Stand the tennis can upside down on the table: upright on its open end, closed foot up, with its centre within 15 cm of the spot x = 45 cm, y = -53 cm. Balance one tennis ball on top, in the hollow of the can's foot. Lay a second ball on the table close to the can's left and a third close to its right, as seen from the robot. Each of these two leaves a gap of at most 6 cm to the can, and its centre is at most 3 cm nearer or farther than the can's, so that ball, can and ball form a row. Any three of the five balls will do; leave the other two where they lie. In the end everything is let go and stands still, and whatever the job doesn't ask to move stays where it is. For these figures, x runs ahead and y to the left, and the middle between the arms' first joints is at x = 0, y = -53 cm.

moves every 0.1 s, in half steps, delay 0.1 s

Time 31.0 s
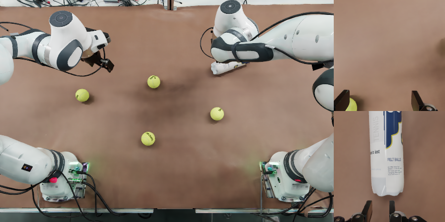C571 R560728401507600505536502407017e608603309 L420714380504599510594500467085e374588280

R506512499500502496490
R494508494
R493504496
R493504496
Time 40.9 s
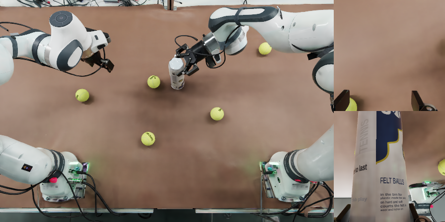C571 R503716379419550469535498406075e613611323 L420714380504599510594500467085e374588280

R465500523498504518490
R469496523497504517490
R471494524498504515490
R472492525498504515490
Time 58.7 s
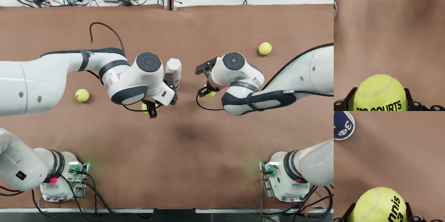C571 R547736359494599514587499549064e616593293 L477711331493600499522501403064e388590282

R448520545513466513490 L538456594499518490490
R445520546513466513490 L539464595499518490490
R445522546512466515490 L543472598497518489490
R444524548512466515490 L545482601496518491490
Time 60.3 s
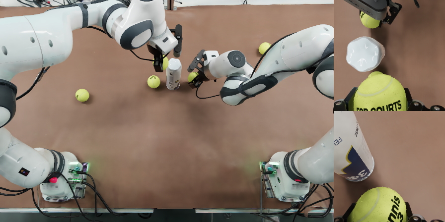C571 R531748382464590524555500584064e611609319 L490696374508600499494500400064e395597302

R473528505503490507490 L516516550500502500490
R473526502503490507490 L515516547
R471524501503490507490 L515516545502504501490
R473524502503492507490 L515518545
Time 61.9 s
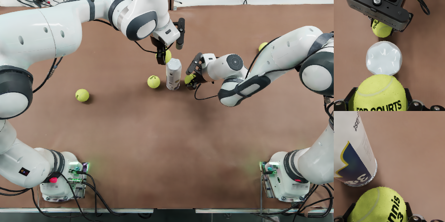C571 R527754384459588523550501587064e609615325 L493699384509600499491499400064e398602309

R503498499 L496494495
R503498499 L492496497
R503498499 L492498497
R503498499 L492498497
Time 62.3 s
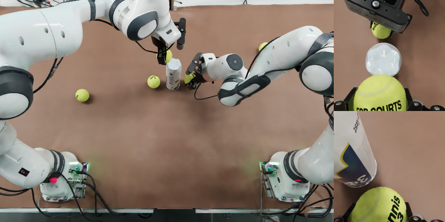C571 R526754384459588523550501587064e609615325 L494698384509600499490500400064e399602309

R503498499 L493498496
R503498499 L494498494
R503498499 L494498494
R503498499 L496500495
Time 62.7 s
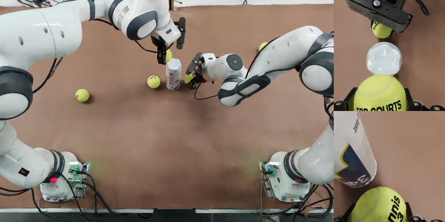C571 R526754384459588523550501587064e609615325 L493698384509600499491500400064e399602309

R504498498 L496502495
R503498499
R504498498
R504498498
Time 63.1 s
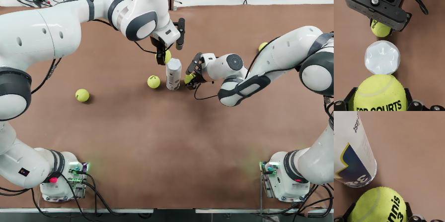C571 R526754384459588523550501587064e609615325 L493698383508600499491500400064e398602308

R504498498 L502500504
R504498498 L502500504
R504502498 L528502501
R504504498 L548504499
R504504498 L551504501
R504506498 L563512502
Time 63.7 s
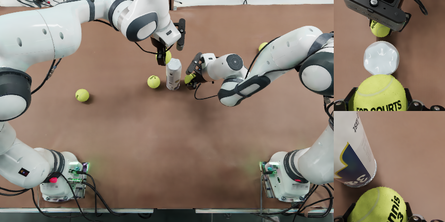C571 R527754384459588523550501587064e608615325 L494697382508600499492500400064e399602308

R504508498 L565518505
R504508498 L561524508
R502510497 L553528510
R502510497 L543530510
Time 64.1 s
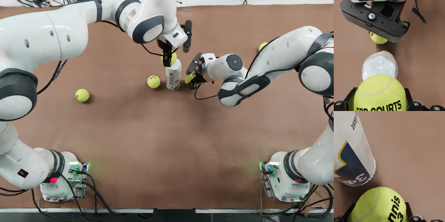C571 R527754384459588523550500587064e608615325 L499698381508600500491501400064e401604309

R500510496 L535530512
R500512496 L530526512
R500514496 L529526511
R500516496 L527526510
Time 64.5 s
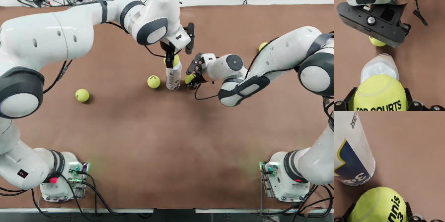C571 R527755384460589523550500587064e608615325 L502702381508600499491500400064e403606311

R500516496 L525524509
R500514496 L524518510
R499514494 L522514509
R498512496 L522512509
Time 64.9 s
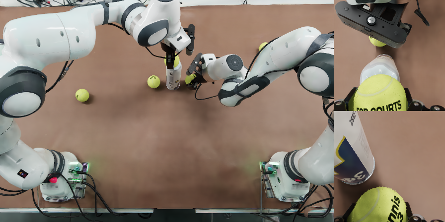C571 R528755384460589523550499587064e608616325 L502704381508600499491500400064e404606312

R498512496 L522510509
R498512496 L521510508
R498512496 L519510507
R498510496500500500521 L516508505498500499522
R498506499500498500521 L510504504498500499522
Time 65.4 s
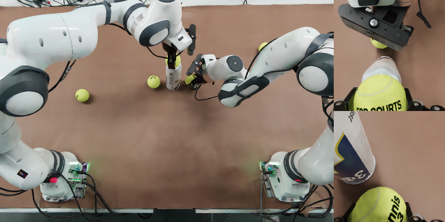C571 R528756383459588523550501586064e607616325 L504705382508600499491500400064e405608313

R497502501501498498521 L504498500498500499522
R498498503500498500514 L498496499500500500515
R500498504 L495496497
R500498504 L493498496
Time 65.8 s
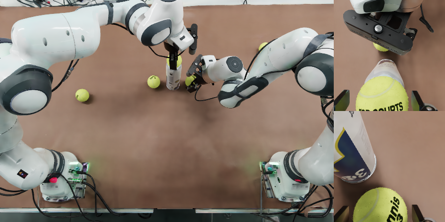C571 R528757383459588523550501587084e607617326 L506705383509600499491500400085e406609314

R500498504 L493498496
R500498504 L493498496
R498498503 L493498496
L493498496
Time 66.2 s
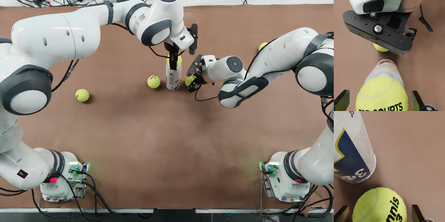C571 R528757383459588523550500587084e607617326 L506705383509600499491500400085e406609314

L492498497
L492498497
L494498499
L494498499
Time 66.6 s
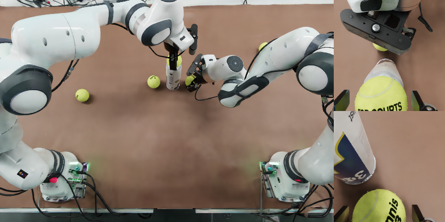C571 R527756384459588523550501587084e608617326 L505705383509600499491500400085e406609314

L494498499
L494498499
L496500500
L497500498
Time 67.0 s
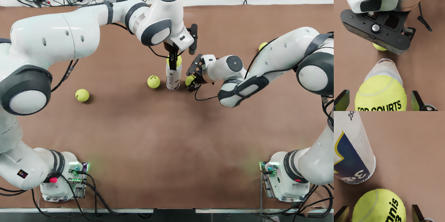C571 R527756383459588523550501587084e608617326 L505705383509600499491500400085e406609314

hold
hold
hold
hold
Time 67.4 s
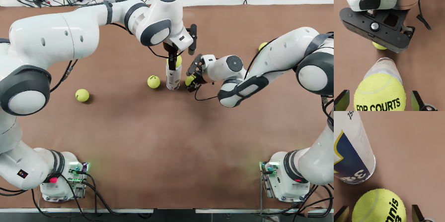C571 R527756384459588523550501587084e608617326 L504705382508600499491500400085e405608313

hold
R507488497 L502488501
R511476493 L499476502
R519460488 L499458502
R528446485 L497446501
R540432478 L496432500
R551422471 L497424501
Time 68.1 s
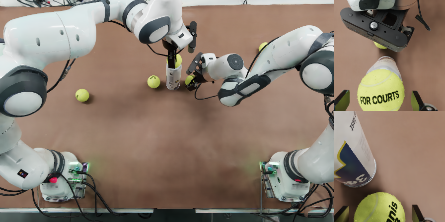C571 R527753384458588522550502587084e611615326 L504700382508600500491501400085e404607312

R564414465497506489500 L492418502
R576412462495510482500 L487414501
R589410464490518475500 L471414501
R598408464486526470500 L458412500495500497500
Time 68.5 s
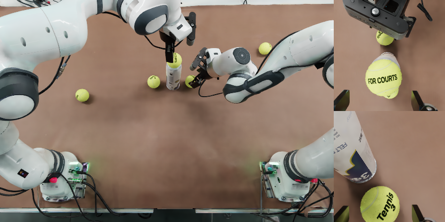C571 R532743383461590521551502586084e619608320 L501688383507600502492502400085e401604309

R612408469482532468500 L441412496493502496500
R620410471481532467500 L429412493492504495500
R597438473487520475500 L447438490493506493500
R569466477496512483500 L471466486494506494500
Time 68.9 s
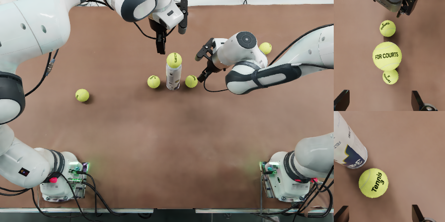C571 R543729381476596516563503578084e626598308 L491675385506600502494502400085e397600305

R544492478499506490500 L493492484494506494500
R528506478499504494500 L509506482492506495500
R523506482 L514508485492506495500
R520502487 L514504490493506493500
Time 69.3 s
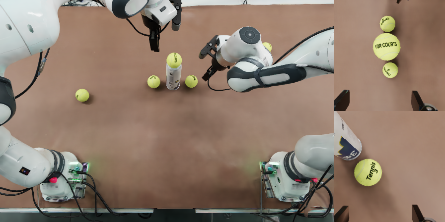C571 R548726380481597515564501576084e626595302 L487672384506600502494502400085e394597302

R518498490 L512500496494506494500
R513494494 L509500501498504496500
R508494498 L504500505
R503494499 L503500507
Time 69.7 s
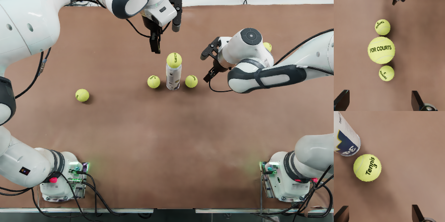C571 R550727379482597515565501576084e626594300 L489672382508600499492500400085e394597302

L503500507
L504500505
R497502501 L504500505
R497504501 L505500503
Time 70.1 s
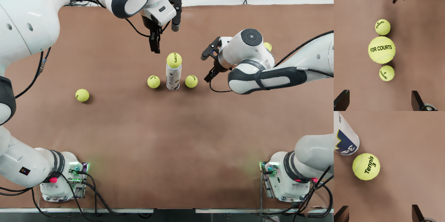C571 R551726378483597516566499576084e625594298 L488672382509600499491500400085e394597302

R497504501 L505500503
R497504501 L505500503
R497502501 L504500500
R496502502
R496502502
R496502502
R496502502
R496502502
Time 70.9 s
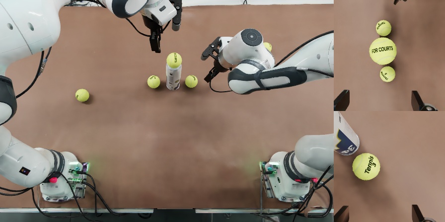C571 R551726378483597516566499575084e625594298 L489672383509600499491500400085e394598303

R496502502
R496502502
R496502502
R496500502
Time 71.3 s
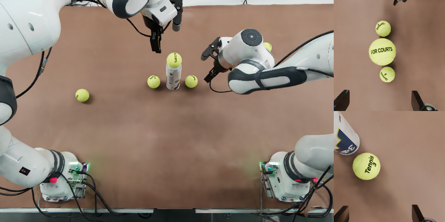C571 R551726378483597515566500575084e625594299 L489672382509600499491500400085e394598303

R498500503
R498498503
R498498503
R498498503
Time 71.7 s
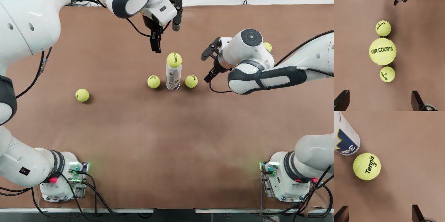C571 R551727378482597515566500575084e625594299 L489672383509600499491500400085e394598303

hold
hold
hold
hold
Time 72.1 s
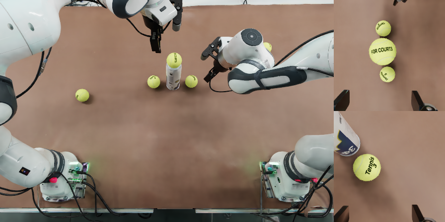C571 R550726378482597516566500575084e625594299 L489672383509600499491500400085e394598303

hold
hold
hold
hold
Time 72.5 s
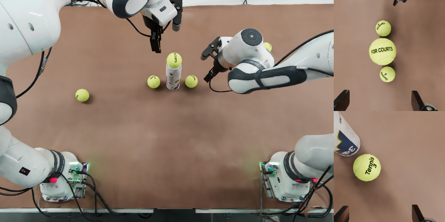C571 R550726379482597515566500575084e625594299 L489672383509600499491500400085e394598303

hold
hold
hold
hold
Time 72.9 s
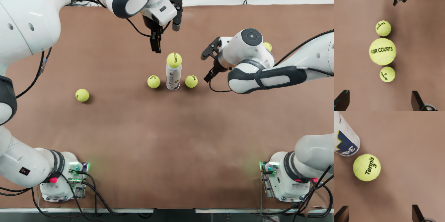C571 R550726379482597515566500575084e625594299 L489672383509600499491500400085e394598303

done
